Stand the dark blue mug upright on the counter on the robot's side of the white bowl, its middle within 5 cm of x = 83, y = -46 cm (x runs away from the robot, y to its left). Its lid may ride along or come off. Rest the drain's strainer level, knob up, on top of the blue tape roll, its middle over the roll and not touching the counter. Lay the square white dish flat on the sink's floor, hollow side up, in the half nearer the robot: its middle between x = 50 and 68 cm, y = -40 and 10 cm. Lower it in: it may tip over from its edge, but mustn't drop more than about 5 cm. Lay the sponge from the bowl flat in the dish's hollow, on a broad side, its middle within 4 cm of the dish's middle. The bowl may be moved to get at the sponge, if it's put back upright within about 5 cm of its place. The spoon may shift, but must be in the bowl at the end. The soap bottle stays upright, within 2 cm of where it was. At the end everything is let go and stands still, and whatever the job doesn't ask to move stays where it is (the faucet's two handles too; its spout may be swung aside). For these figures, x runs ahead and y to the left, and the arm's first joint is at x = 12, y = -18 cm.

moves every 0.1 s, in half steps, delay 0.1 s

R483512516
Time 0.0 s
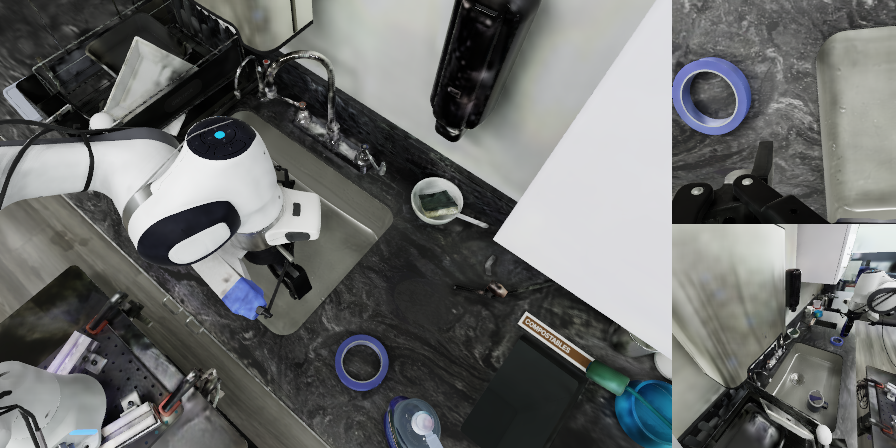C562 R480686321508599493431511571088e378577270

R467524531500498502500
R442542556502494502500
R429550567502494502500
R419558575502494502500
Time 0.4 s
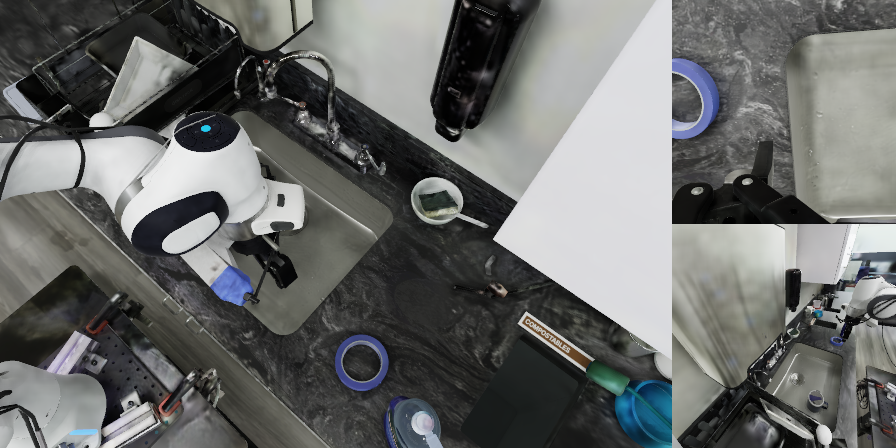C562 R469693330507600494428509569088e378577271

R417558577503494504500
R419558577505494503500
R420560579505494503500
R418560579503492504500
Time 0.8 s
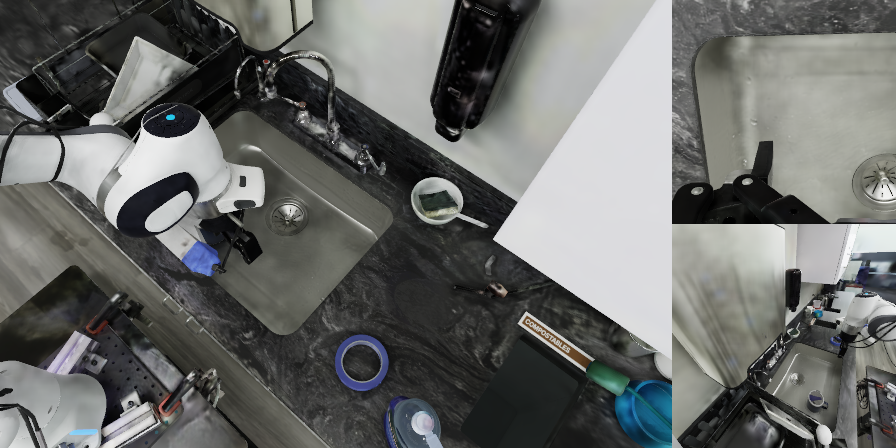C562 R453704345505600496425507565088e379577276

R420560579503492504500
R420558579502494502500
R419558577502494502500
R420558579503494504500
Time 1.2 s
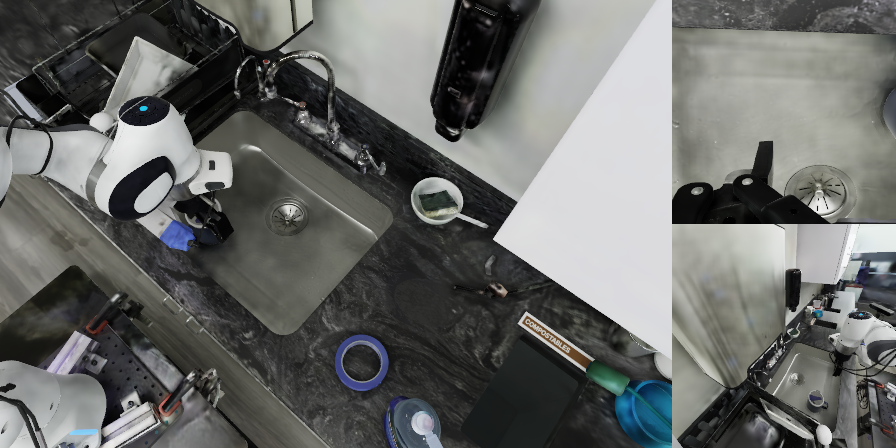C562 R435717361503600497420504561088e383578286

R424558578505494503500
R434550568503496504500
R442542556502496502500
R465524539
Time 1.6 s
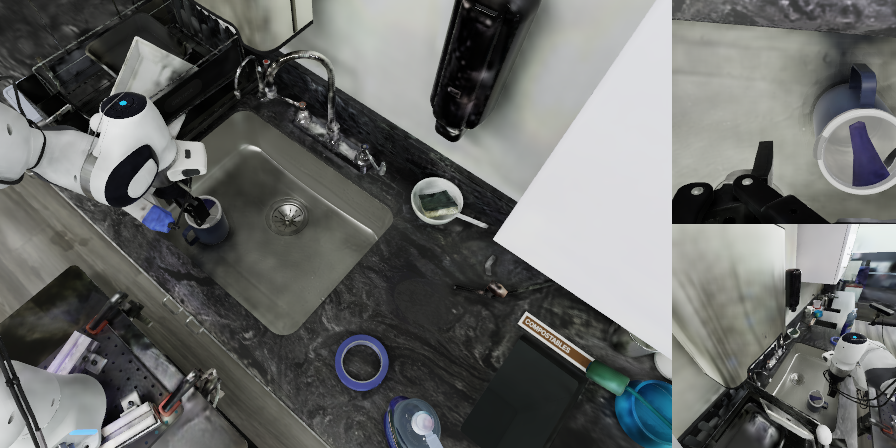C562 R419729376501600499418501557088e387582299

R477518527502498500500
R492506512
R499502504
hold
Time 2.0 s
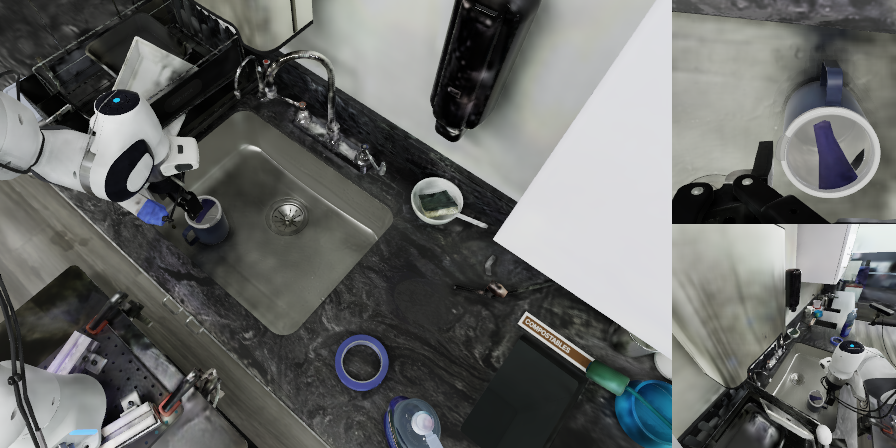C562 R415732381500600500417500556088e388584303

hold
R497520496500500500462
R494542491500502500462
R489572488500502500465
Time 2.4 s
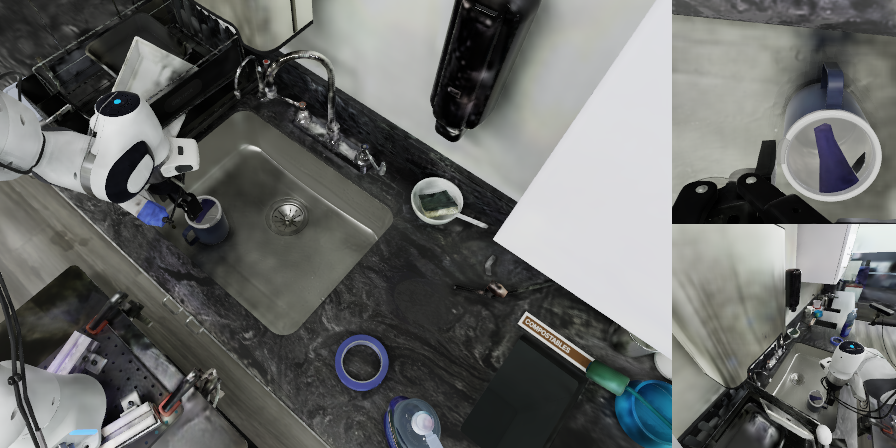C562 R414734380500600500417500556080e389585305

R488584488500502500474
R493580495502502500484
R498570500502502500492
R503558506
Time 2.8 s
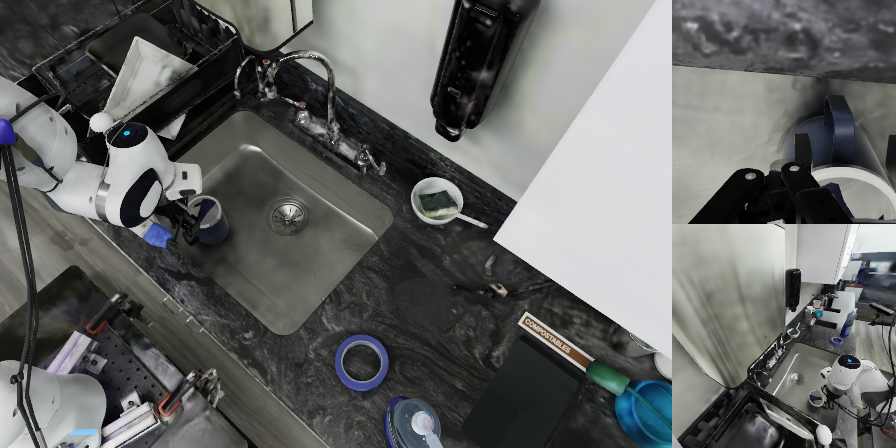C562 R412751377500600500418500557049e394592316

R503552507
R503538507
R505528505
R503510504500500498460
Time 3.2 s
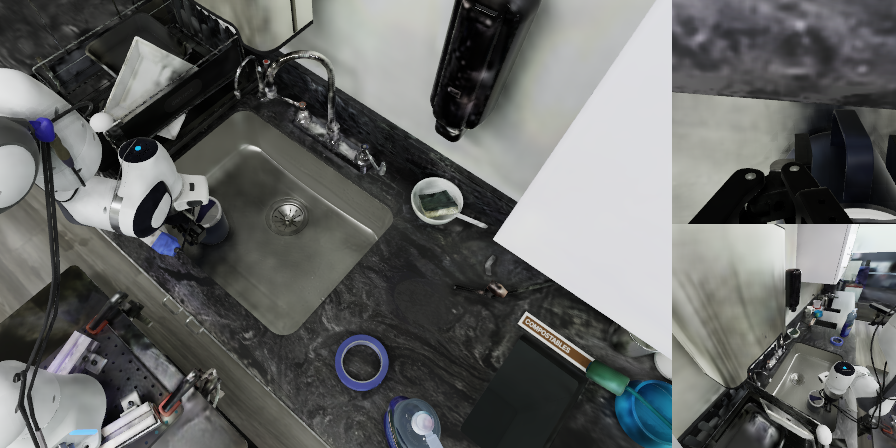C562 R413761378499600500418500558049e397598324

R501502504500500498460
R498498502500500500460
R500498502500500500463
R502500500500500500472
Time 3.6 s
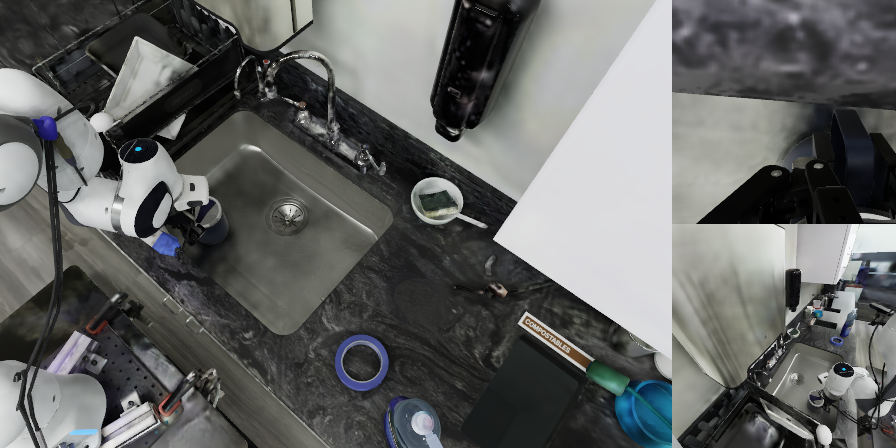C562 R413762378500600500418500558024e397599325

R500500500500498500481
R500500500500500500486
R500500500500500500486
R500476500500500500486
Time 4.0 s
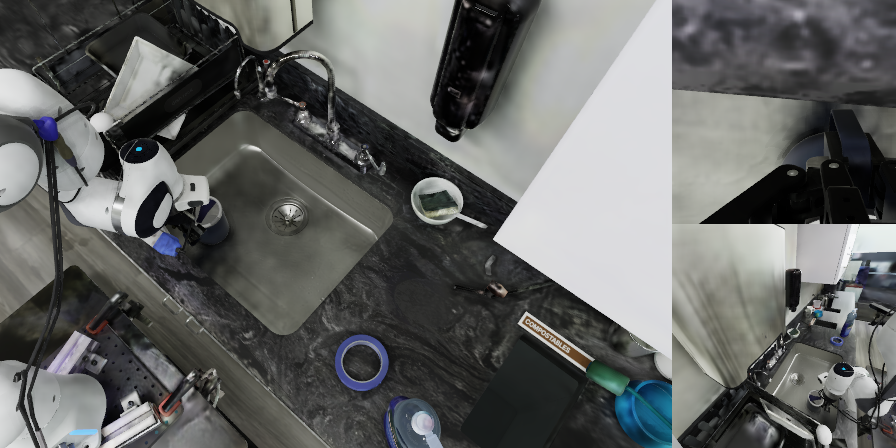C562 R413762378500600500418500557014e396598323

R500452500
R502410500
R504392497
R533396490500504500490
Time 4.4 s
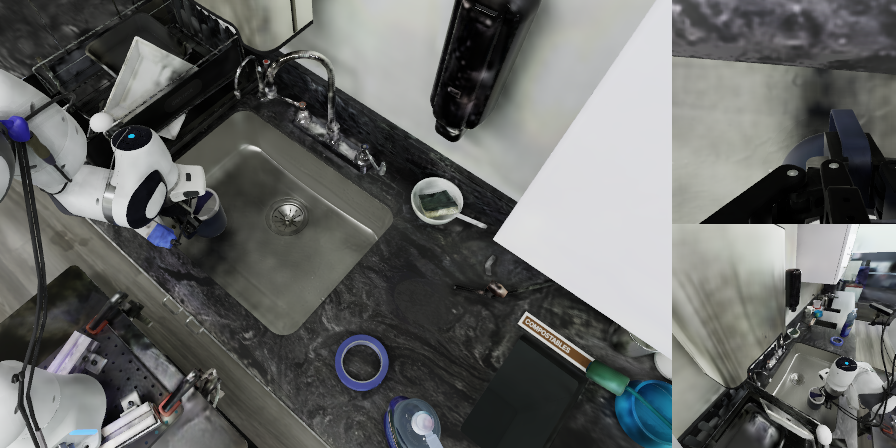C562 R413749379500600500418500557014e394592317

R558412483500506500490
R595444475500510502490
R611466474500512502490
R622480476500512500490
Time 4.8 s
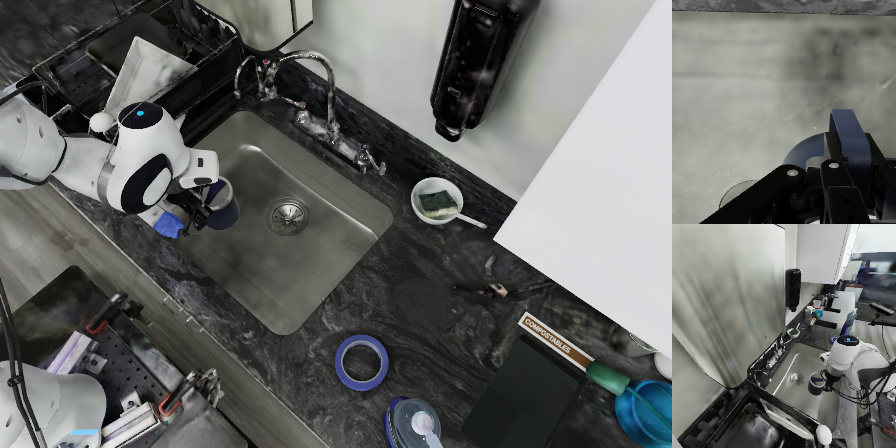C562 R431733374500600500423500564014e393584303

R620480477500512500490
R614476478500512500490
R618476477500512502490
R618476477500512500490
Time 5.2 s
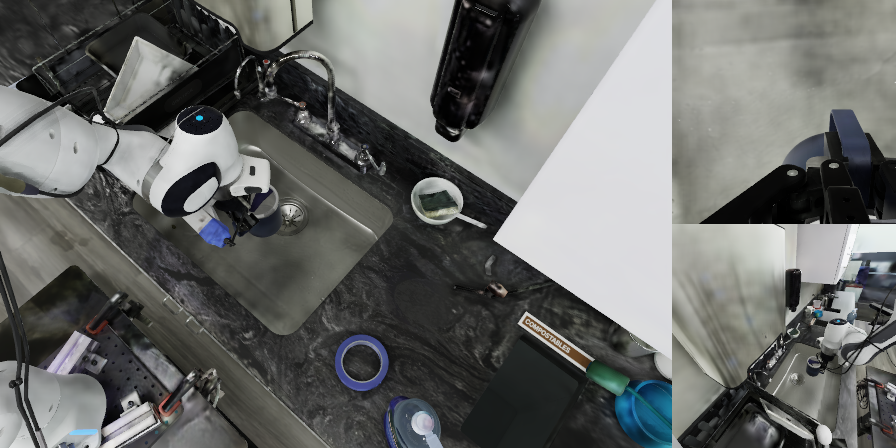C562 R457728368500600499430501571014e399586301

R620478479500512500490
R618474477500512500490
R618474477500512502490
R619472475500512502490
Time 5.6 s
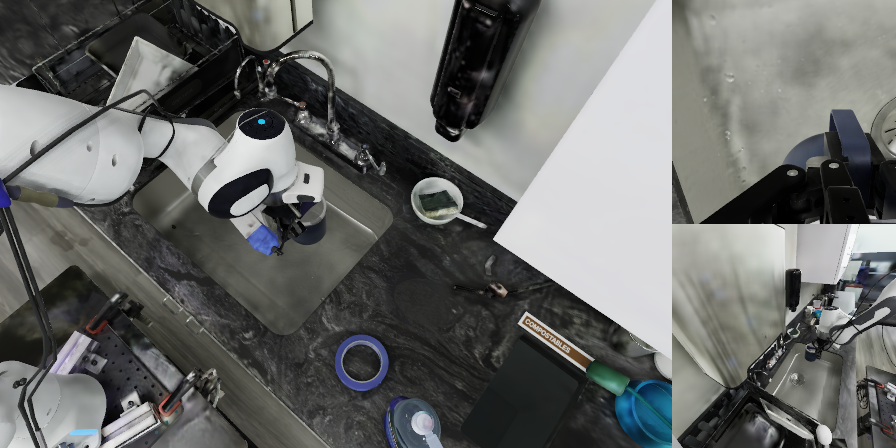C562 R482723362500600499437501578014e407589301

R617472475500512500490
R617470475500512500490
R617468475500512500490
R614476478500512502490
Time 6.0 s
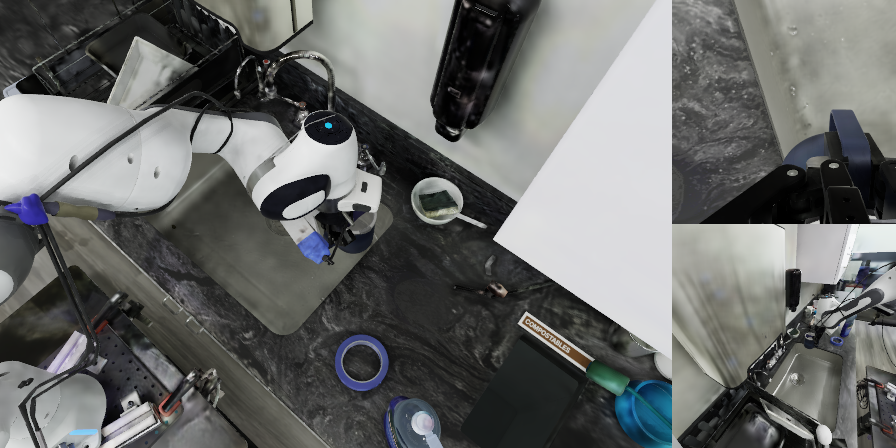C562 R504718356500600499444501583014e415594302

R608484479500510502490
R583510486
R561526490500502500490
R534532497
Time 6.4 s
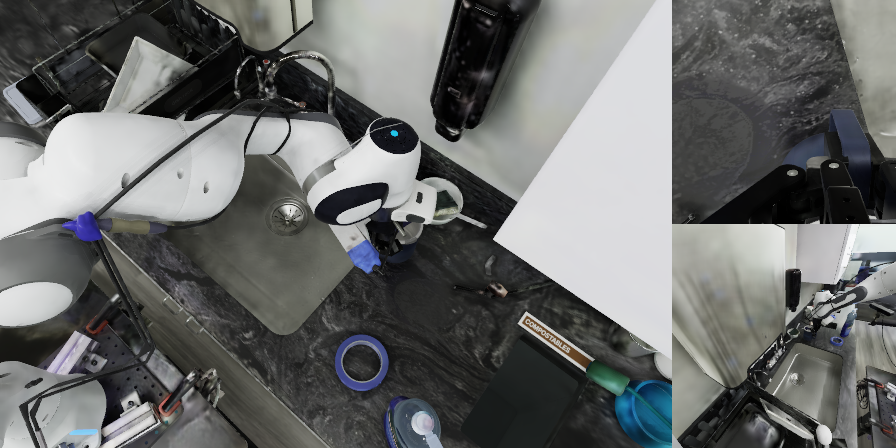C562 R524717351499600499449501586014e425602304

R526524499
R515508501
R506500501
R503496504
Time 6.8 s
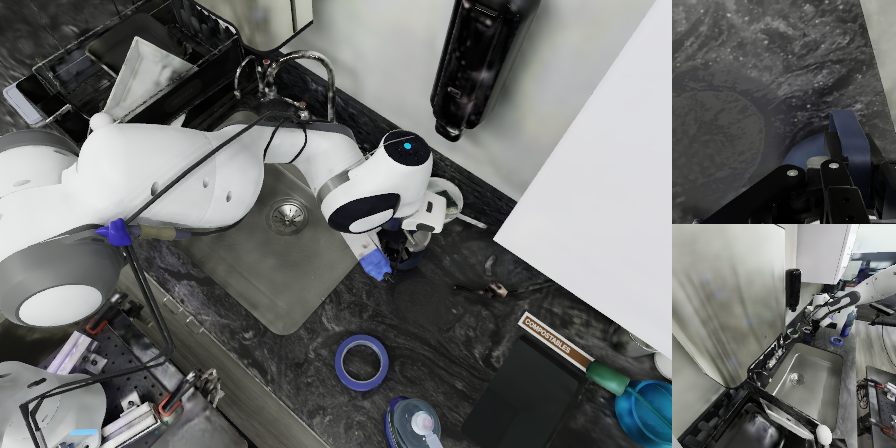C562 R528722350499600499450501586014e429606305

R502496502
R502496502
hold
hold
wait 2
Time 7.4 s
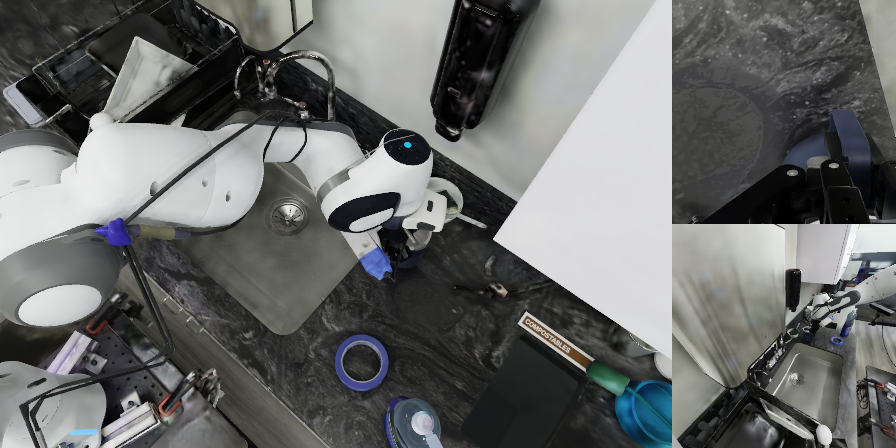C562 R528722351500600499449501586014e429606305

hold
R500506500
R500510500
R500514500
R500514500
R500514502
R500512502
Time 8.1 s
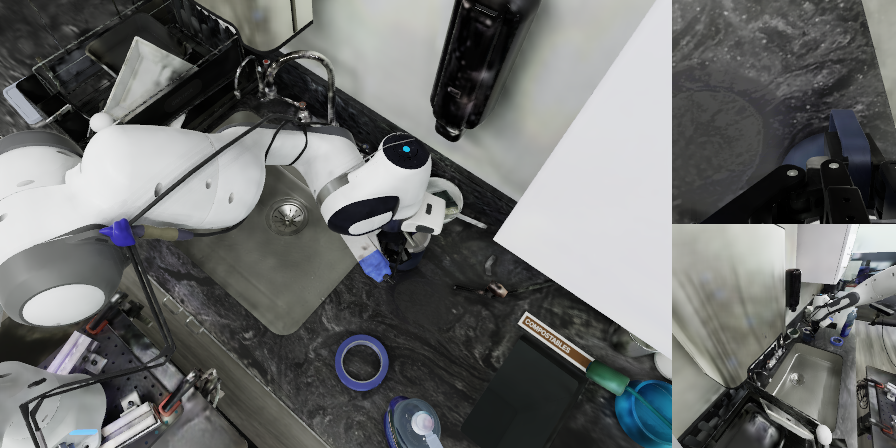C562 R528724350500600499449501586014e429607305

R502512502
R502512502
R500510500500502500536
R500510500500502500536
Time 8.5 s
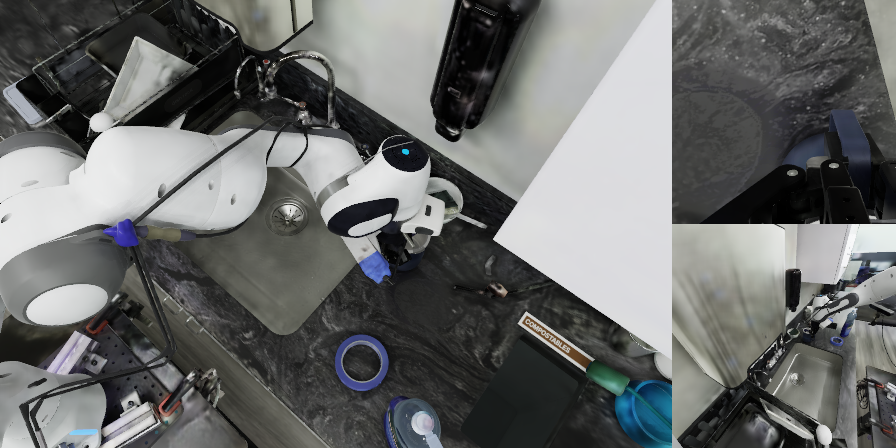C562 R528725351500600499450501586015e430607306

R500510500500500500535
R500506500500500500526
R498506500500500502518
R498506500500500502509
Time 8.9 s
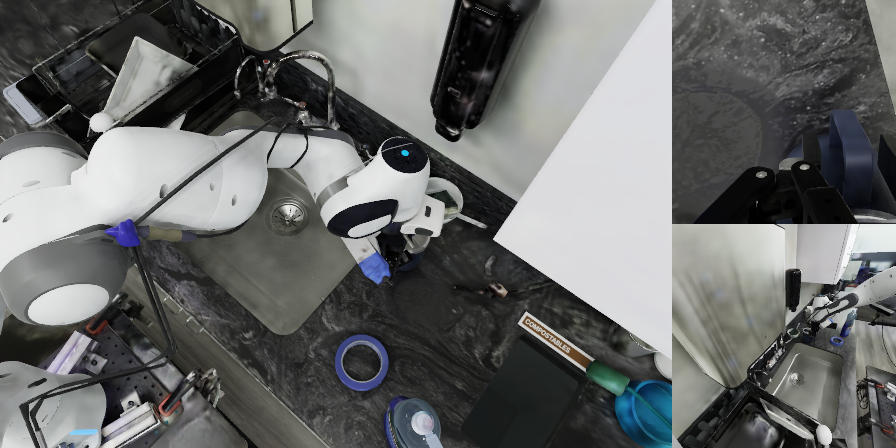C562 R528726351500600500450500587049e430608306

hold
hold
hold
hold
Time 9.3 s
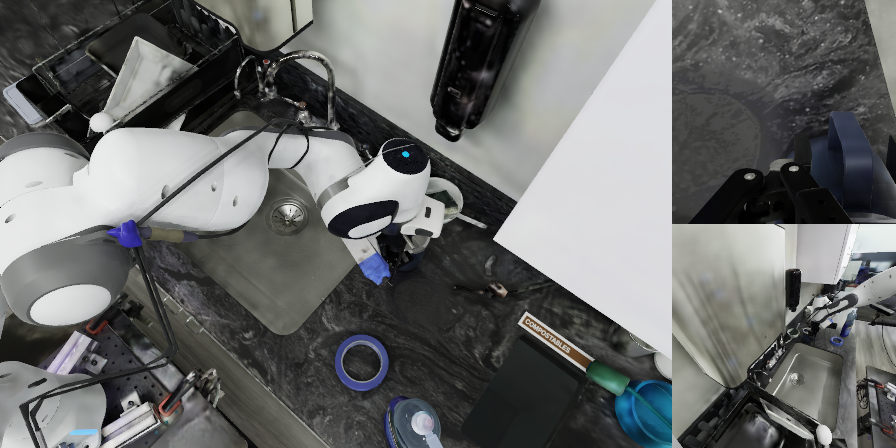C562 R528727351499600500450500587050e429606305

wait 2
R479488488
R459478475
R428482473
R412496478500502498500
R404540509500506498500
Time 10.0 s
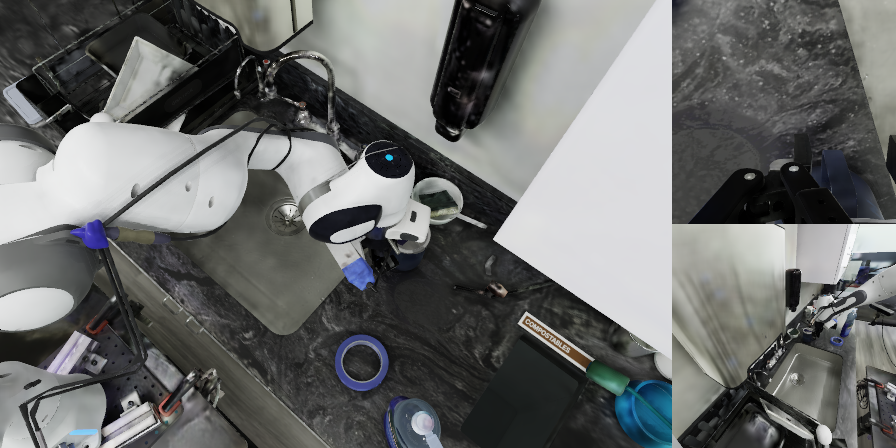C562 R518724347498600500450499587050e425601303

R404568529499508496500
R411580556500508498500
R417572567500508498500
R433558584502508498500
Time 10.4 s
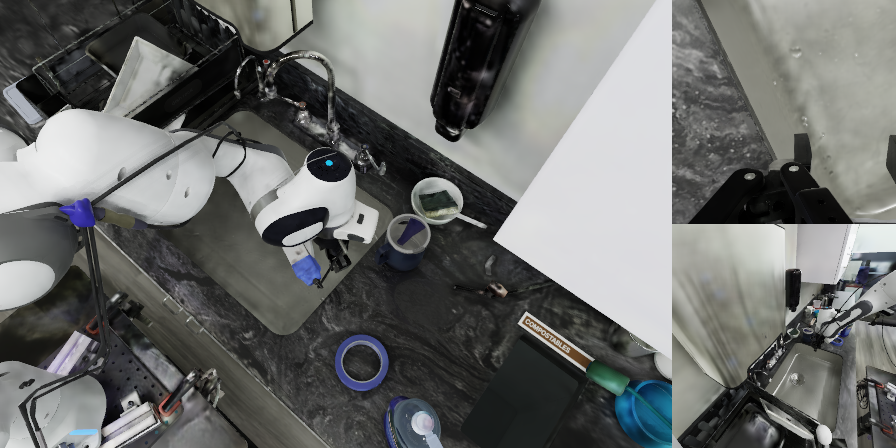C562 R498737355499600499454500589050e419599307

R439556593502508498500
R442556601500508498500
R447554602500508500500
R449552602500508500500
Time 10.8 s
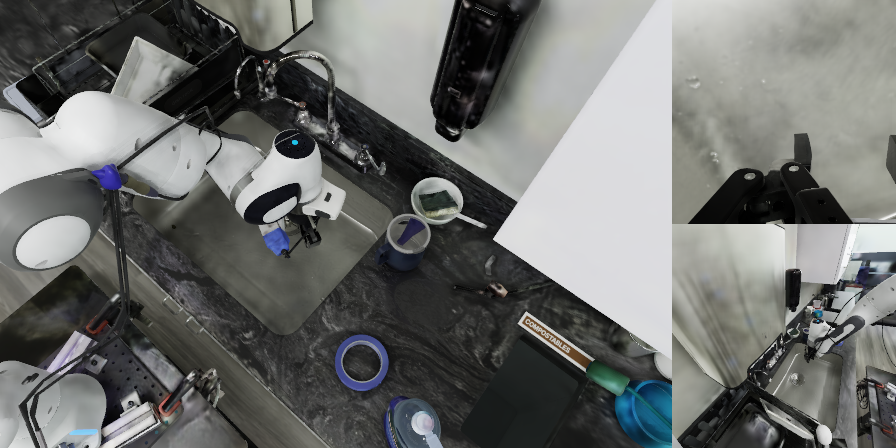C562 R482751378499600500460500592050e417607320

R450552597500508498500
R458546586500508498500
R461538573500506498500
R480524545
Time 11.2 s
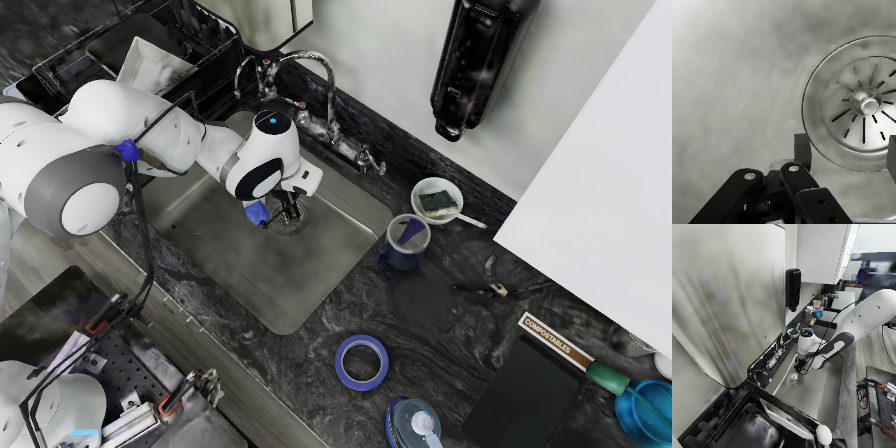C562 R471761397500600500465500593050e415616330

R487516529
R496506513
hold
hold
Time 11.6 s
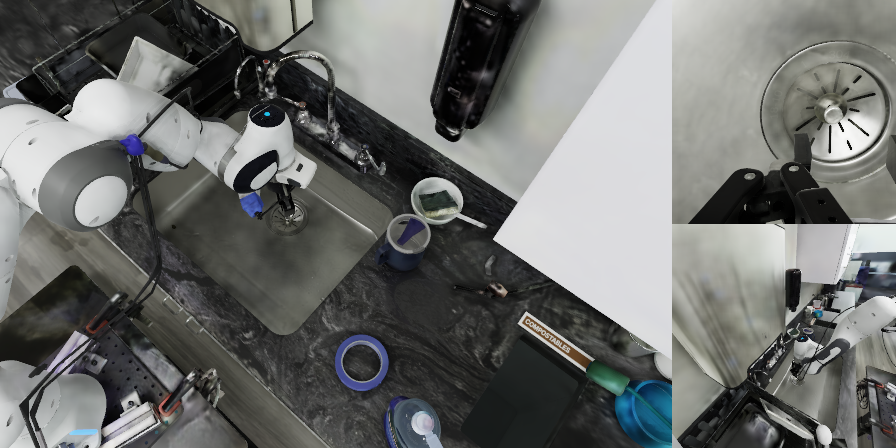C562 R470763401500600500465500594050e414619333

hold
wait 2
R500518500500502500484
R500540500500502500484
R503566504500500500487
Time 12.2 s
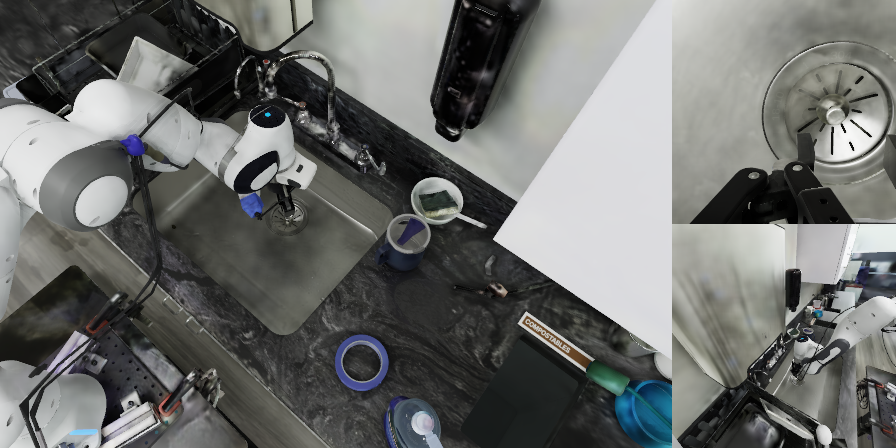C562 R469766400500600499466501594037e415622334

R503574507
R504560509
R503546506
R503532504
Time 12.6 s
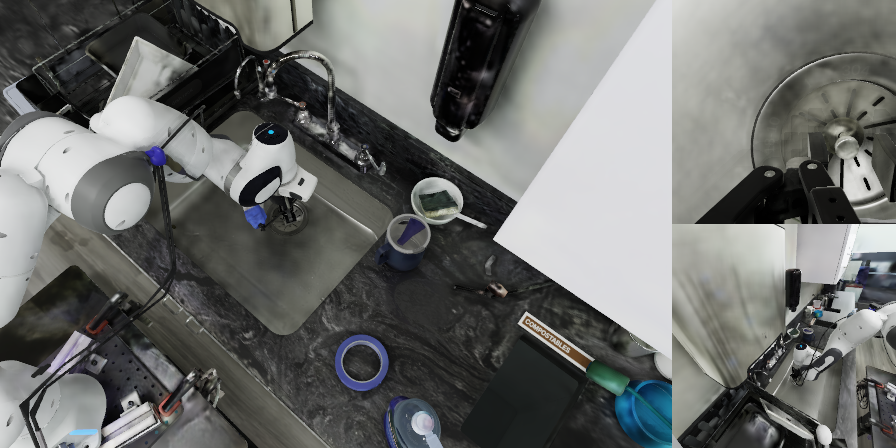C562 R470778401500600499466501594034e417630337

R501526504
R501514504502500500466
R500510502502500500466
R500508502502500500469
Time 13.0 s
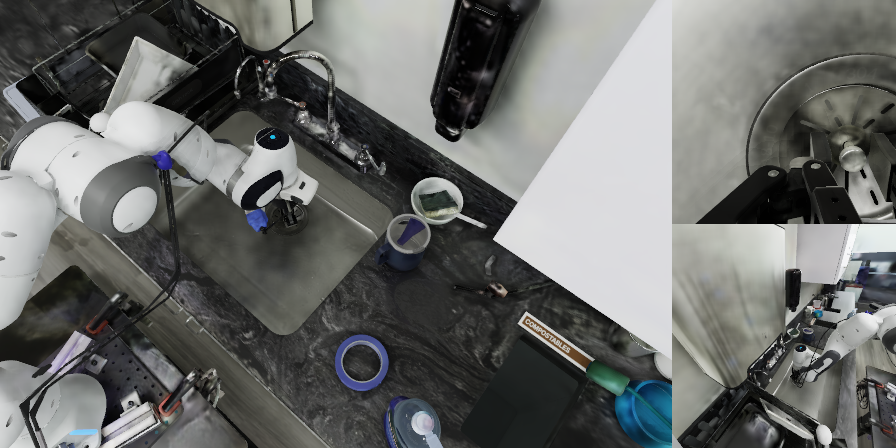C562 R470781401500600499466501594026e418633338

R500504502500500500478
R500502502500500500485
R500502502500500500485
R500502502500500500485
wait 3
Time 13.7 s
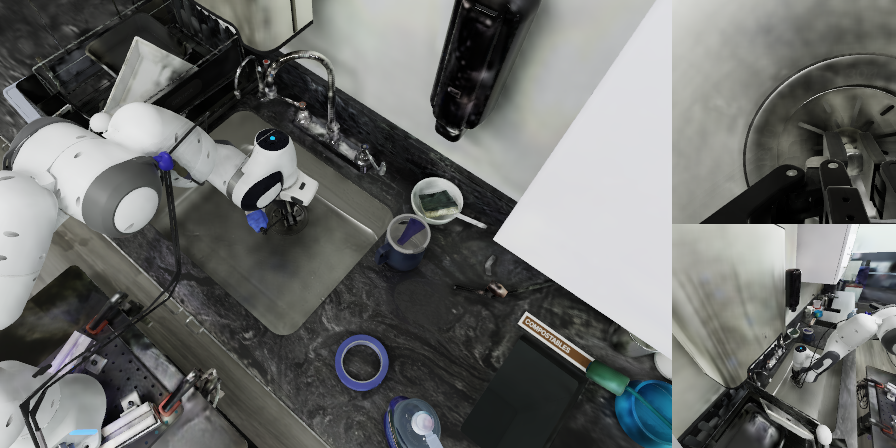C562 R470782401500600499466501594015e418633338

hold
R500476500
R500452500
R505412485
R512392469
R524406426
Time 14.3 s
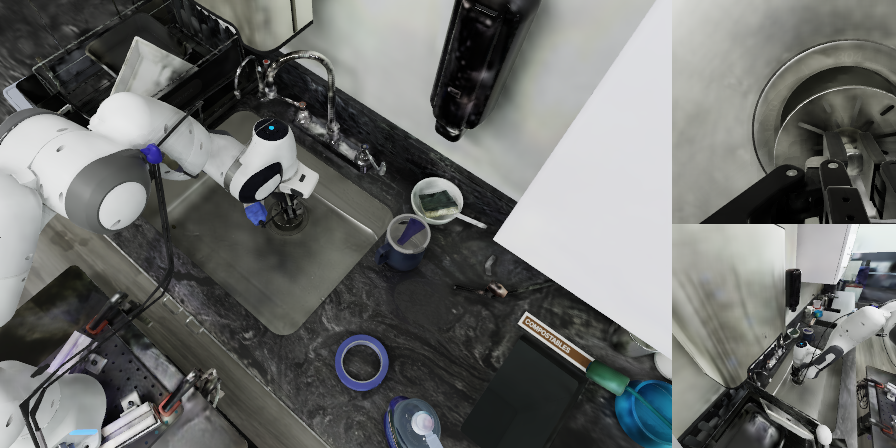C562 R471770400500600500466500594015e417625335

R536426403
R544438390
R543434396
R539430399
